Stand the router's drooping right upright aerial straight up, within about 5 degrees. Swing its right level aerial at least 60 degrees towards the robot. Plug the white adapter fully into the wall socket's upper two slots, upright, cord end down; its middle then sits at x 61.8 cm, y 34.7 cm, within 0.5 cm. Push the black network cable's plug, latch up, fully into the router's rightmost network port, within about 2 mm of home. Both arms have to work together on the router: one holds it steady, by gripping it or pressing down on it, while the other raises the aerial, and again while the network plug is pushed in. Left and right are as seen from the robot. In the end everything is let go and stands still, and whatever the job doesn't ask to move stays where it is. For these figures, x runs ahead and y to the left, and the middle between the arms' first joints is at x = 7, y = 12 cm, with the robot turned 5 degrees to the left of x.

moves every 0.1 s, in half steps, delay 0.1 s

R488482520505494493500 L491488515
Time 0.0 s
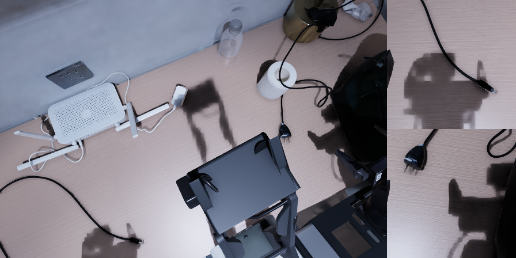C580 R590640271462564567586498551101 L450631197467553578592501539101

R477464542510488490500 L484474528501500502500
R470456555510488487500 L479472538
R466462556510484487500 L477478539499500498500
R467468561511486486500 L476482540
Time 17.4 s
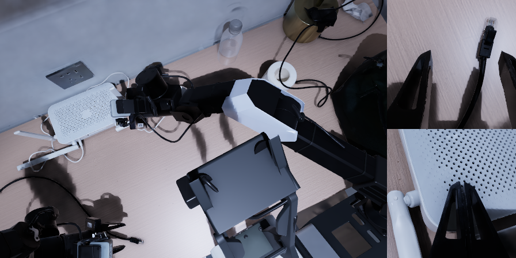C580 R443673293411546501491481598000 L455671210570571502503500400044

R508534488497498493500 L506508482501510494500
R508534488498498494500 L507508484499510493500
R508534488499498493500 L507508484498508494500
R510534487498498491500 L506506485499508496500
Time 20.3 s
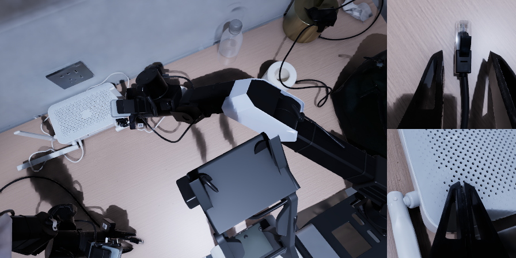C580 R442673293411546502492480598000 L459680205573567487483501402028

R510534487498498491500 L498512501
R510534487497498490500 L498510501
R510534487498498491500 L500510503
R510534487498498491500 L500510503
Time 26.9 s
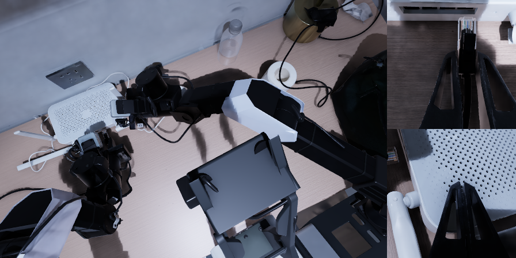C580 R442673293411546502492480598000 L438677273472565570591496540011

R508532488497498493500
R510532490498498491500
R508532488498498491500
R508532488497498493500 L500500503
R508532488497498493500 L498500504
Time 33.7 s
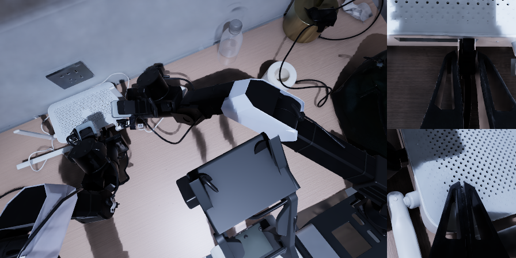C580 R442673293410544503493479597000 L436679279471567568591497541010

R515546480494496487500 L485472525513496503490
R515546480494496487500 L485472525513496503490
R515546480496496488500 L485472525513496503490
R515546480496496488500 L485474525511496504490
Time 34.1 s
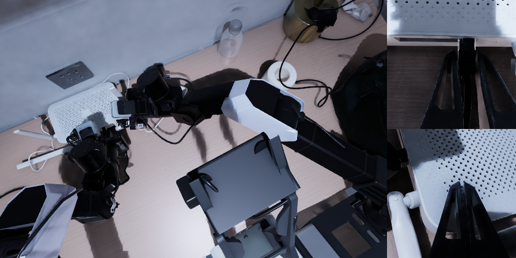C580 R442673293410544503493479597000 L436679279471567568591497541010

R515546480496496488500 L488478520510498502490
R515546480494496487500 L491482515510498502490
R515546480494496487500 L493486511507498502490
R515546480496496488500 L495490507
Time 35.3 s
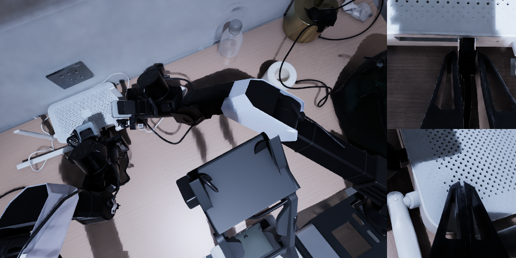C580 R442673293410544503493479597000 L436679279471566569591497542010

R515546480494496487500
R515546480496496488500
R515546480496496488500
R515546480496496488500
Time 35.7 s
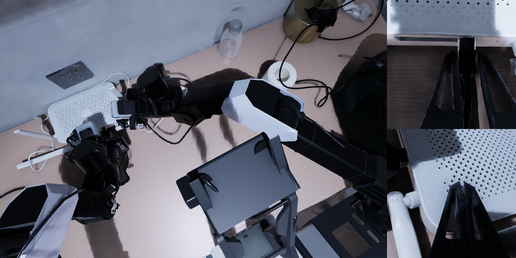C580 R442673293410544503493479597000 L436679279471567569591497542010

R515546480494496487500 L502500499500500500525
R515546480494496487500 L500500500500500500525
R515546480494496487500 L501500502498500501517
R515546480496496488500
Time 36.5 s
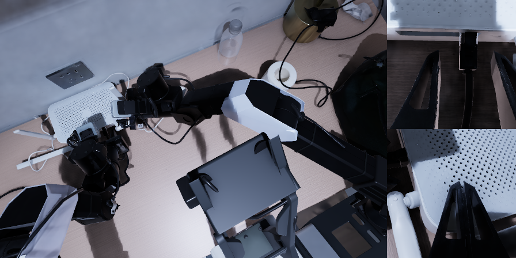C580 R442673293410544503493479597000 L436679278471568568591497542033

R522488490496496488500 L506454482
R528464493494496489500 L511438478503504500500
R523440502 L512432483
R534428504 L521442488500510500538
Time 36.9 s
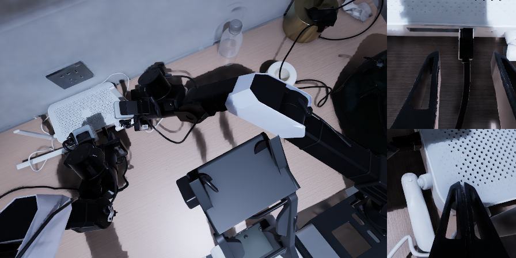C580 R447673291415552500489483598000 L437672275471567568591498541033

R546422506503502510500 L529450492500516500538
R552424504503502510500 L532456495500516500524
R557432500503502507500 L539462497497520500506
R558434499503500507500 L544464500496524498500
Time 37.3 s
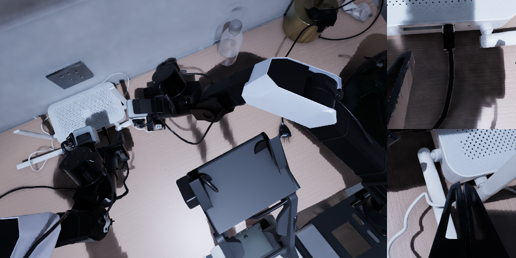C580 R458666290415553500489483598000 L442664273477569569595499532071

R560434501502500509500 L547462501496526498500
R533446506502502509500 L528472503500514500500
R536450507501506507500 L528472506502514499500
R548448502501506507500 L535476505497520500500
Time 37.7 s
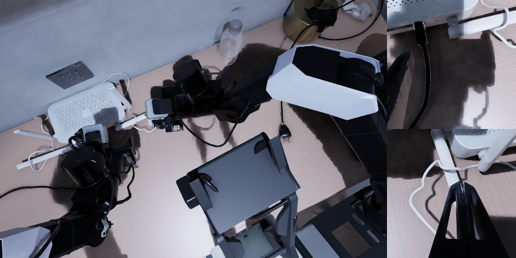C580 R469660288415553499489484598000 L449659272487571569598500519071

R562442501501508504500 L543474506496524498500
R562438506499514506540 L547470513499524498500
R562440504498518504540 L549474519497524500500
R549450504497516503535 L545482517497520500500
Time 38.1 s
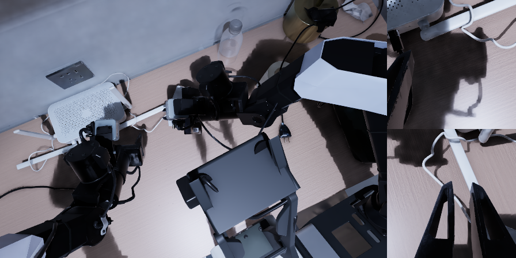C580 R482656287417556504496486599021 L457655274497573568600501504071

R550450501495518504515 L550492529496520498500
R557450503494524502500 L556500540493524498500
R550452501496520501500 L552504538494522499500
R545452502497520503500 L550518542493518501500
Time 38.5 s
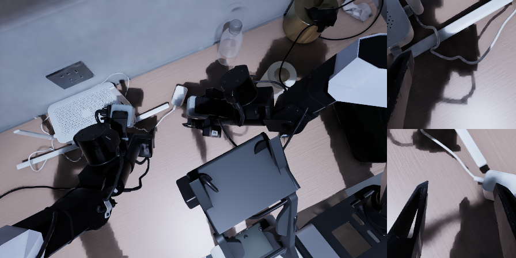C580 R495652286422561513509491599046 L465652280506575566599501490071

R548454502494524502500 L550526549493518501500
R551456500493522501500 L551528554493516501500
R551452502496522501500 L554534551492516499500
R551454502496524501500 L554534551490518500500
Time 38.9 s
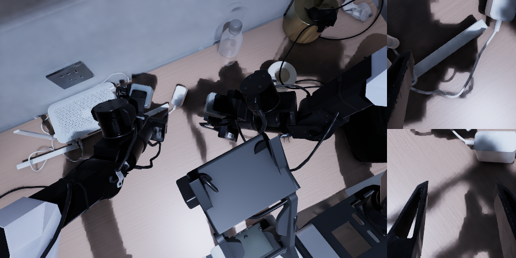C580 R506649286428566522524494597046 L474654290512577563598501480071

R545456502494520502500 L549534548491518502500
R525464503497512505500 L537530529494512499500
R519466505498512507500 L532528523494508499500
R520468502497512505500 L529524523494508499500
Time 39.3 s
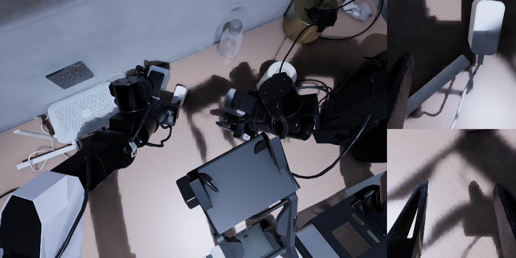C580 R516646286434570528536497593046 L480657299517579559596501471071

R520468502498510504500 L529518526497508500500
R512466506499510506500 L524520517496508501500
R507470505499508508500 L520518512496508501500
R504472505499506508500 L519516510497506500500
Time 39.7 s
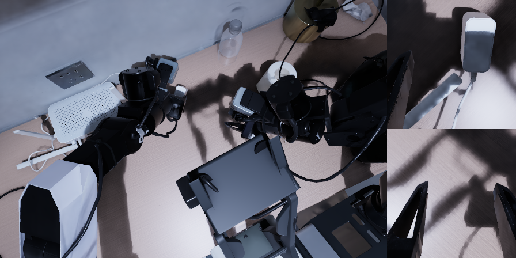C580 R521645285439573530542498591046 L484659303519580557594501467071

R505474506499508508500 L516514510497504500500
R504472505499508508500 L518514509496506498500
R504472505501506507500 L518512509497506500500
R501474504501504507500 L513512507
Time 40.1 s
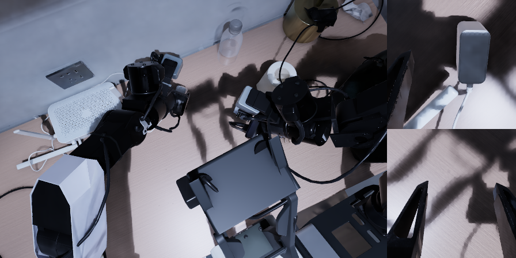C580 R524644285440574532545498589046 L486660306520581555594501465071

R497476505499504508500 L510510502
R494476505500502510500 L507508499
R492476506500502510500 L504506499
R491476508502502509500 L503504497
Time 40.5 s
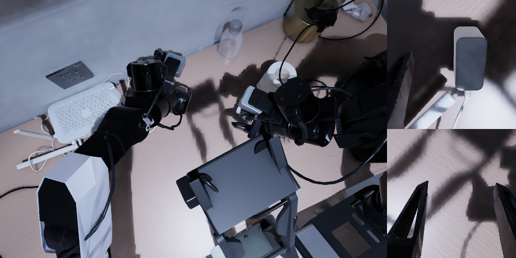C580 R525644285441574532546498589046 L487661307521581555593501464071

R489476509502502509500 L503504497
R489478506500502510500 L503504497
R492482506501502507500 L503504497
R495490504 L502504499
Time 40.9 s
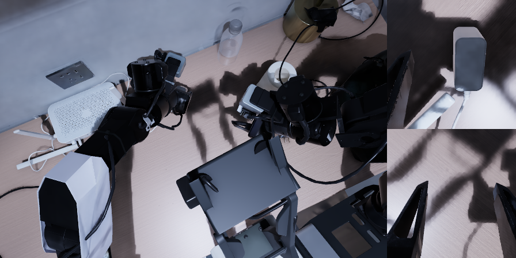C580 R525642285440573532547499588046 L488661307521581555593501464071

R496494501
hold
hold
hold
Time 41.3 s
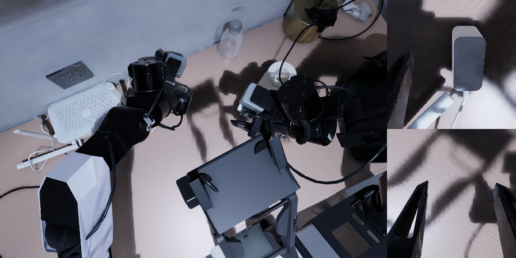C580 R524641285439572532547500588046 L488661306521581554593501463071

hold
L505524503499500498480
L512542506499500498480
L511544504498500501490
L504542499
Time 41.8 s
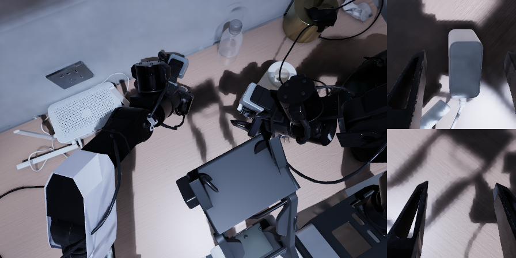C580 R524641285439572533547500588046 L489665307522581554593500463053

L498536501
L496532501
L493528501
L496524498
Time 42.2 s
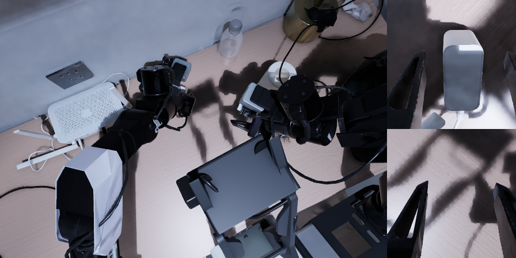C580 R524641285439572533547500588046 L490670307521581555593501463052

L496520501
L496518501
L493520501
L493518501
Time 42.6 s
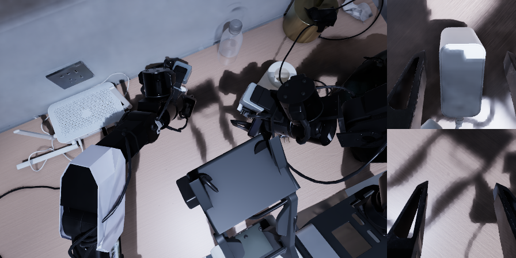C580 R524641285439572532547500588046 L491674307521581554593501463052

L493518501
L496512501499500498460
L496508501500500500460
L493504501500498500462
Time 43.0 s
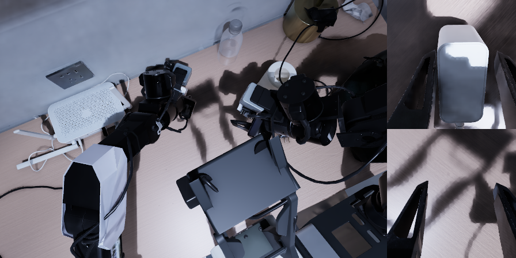C580 R524641285439572532547500588046 L491676307522581554593500462033

L493502501500498500473
L494500502500498500473
L494502502500498500473
L494502502
L494502499
L494502499
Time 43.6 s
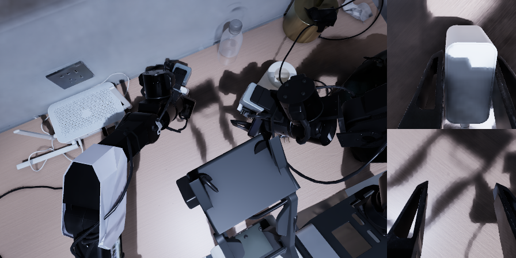C580 R524641285439572532547500588046 L490676307522581554593500463028

hold
hold
hold
L500478497
L499454496
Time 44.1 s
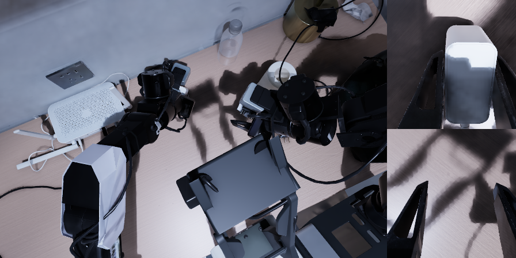C580 R524641285439572532547500588046 L490676307522581554593500463028

L490452469
L484454451504498499490
L486464457
L480468457506496498490
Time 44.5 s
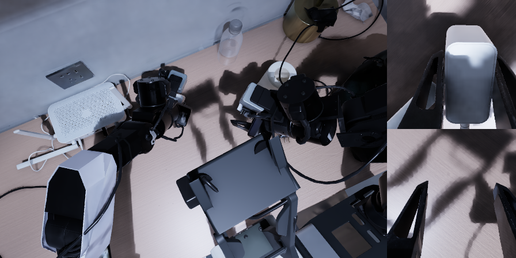C580 R524641285439572532547500588046 L488673299521583552593499464028

L476474448507496499490
L472482437503496500490
L474480439
L472478437504496499490
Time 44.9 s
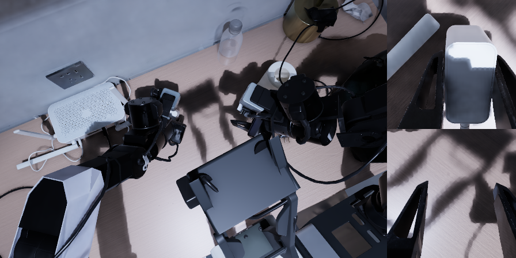C580 R524641285439572532547500588046 L484672288519583553594500466028

L472480440
L476488445504498499490
L479494455504496499490
L486498460
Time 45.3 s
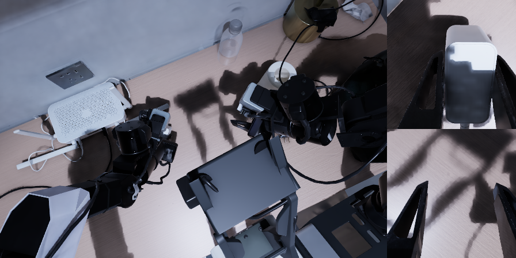C580 R524641285439572532547500588046 L478672276518582554595500469028

L494506479
L498514494
L501518502
L503514500
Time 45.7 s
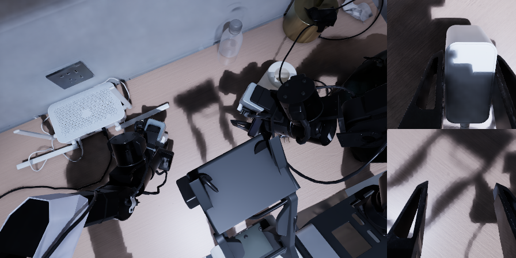C580 R524641285439572532547500588046 L476674273517581556595500470028

L505514496
L504512499
L504508502
L504504502500502500519
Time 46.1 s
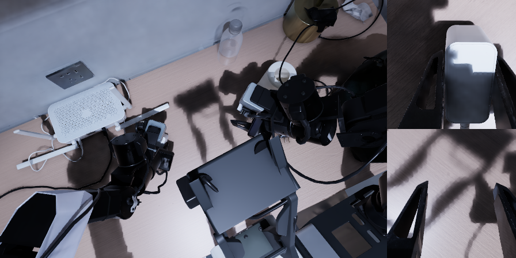C580 R524641285439572532547500588046 L476676273517581556595500470028

L504502499500502500519
L505502496500502500515
L504500499
hold
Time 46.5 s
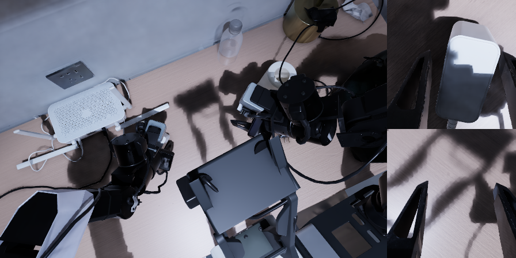C580 R524641285439572532547500588046 L476677273517581556595500470045

hold
L503498500
L503498500487500503500
L503500500472500507500
L503494510470500511500
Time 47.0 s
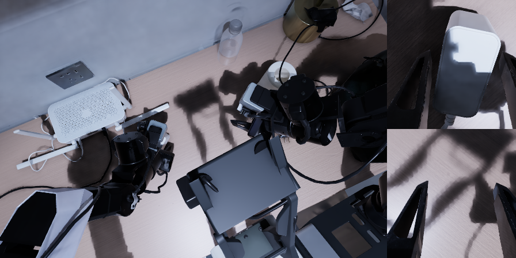C580 R524641285439572532547500588046 L476678271516586549595500470045

L506494513472500510500
L509498508471502508500
L508502504469502510500
L507502505468502511500
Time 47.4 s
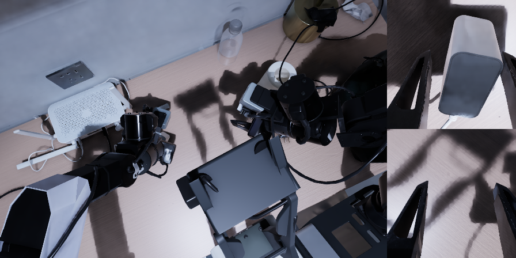C580 R524641285439572532547500588046 L476677272509595529595500470045

L507504505468502511500
L508508504468500511500
L510512502466502509500
L510514500479502506500
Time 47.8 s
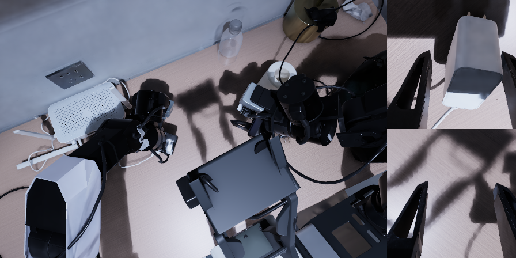C580 R524641285439572532547500588046 L476676273502600507596500470045

L510516500493502503500
L507510492
L503502497
hold
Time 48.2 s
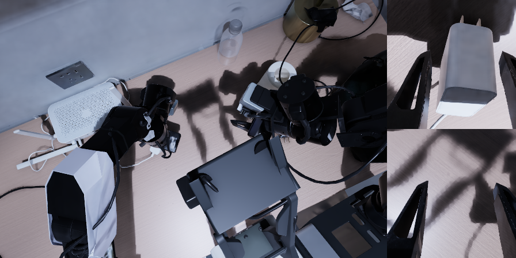C580 R524641285439572532547500588046 L477678273500600501595500469045

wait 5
L498498501500510500500
L498498501500522500500
L498498504500528500500
L498498504500528500500
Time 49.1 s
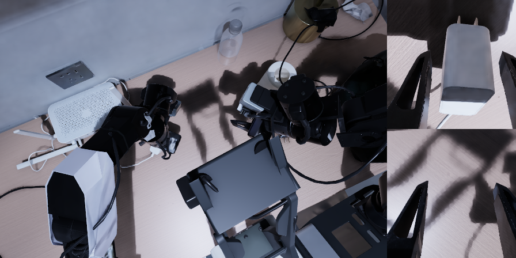C580 R524641285439572532547500588046 L477678273500600501591500459045

L498500501500514500460
L499502498499502498460
L500502500499500498469
L499502498500500500473
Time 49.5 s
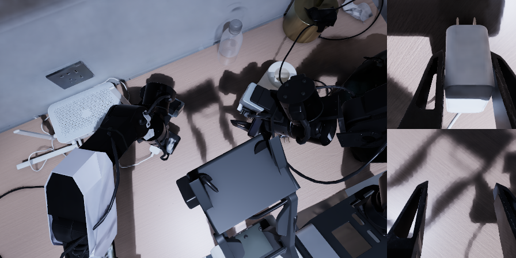C580 R524641285439572532547500588046 L477677274500600501587501451028

L500502500500500500473
L500502500500500500473
L496474498509494495490
L492444496520486489490
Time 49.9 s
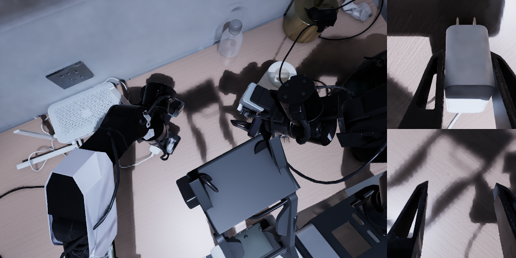C580 R524641285439572532547500588046 L477677273500600502588501452028

L479426499528480487490
L466416509534476491490
L455430511535474495490
L451446509532474498490
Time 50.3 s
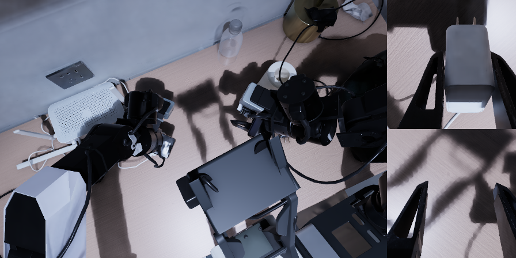C580 R524641285439572532547500588046 L474667273506598519593502463028

L445458506530472499490
L444464507531470500490
L443466505531470500490
L443466505531470500490
